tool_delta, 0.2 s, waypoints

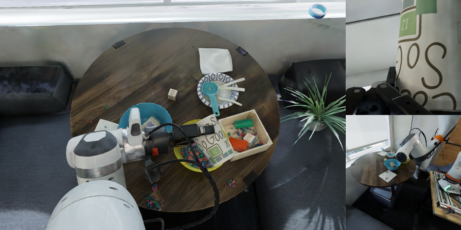R 92 592 253, 98 6 17, -9 98 17, 78. Camera 796, 0 89 46, 100 0 0

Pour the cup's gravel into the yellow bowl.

R466518478490503519499
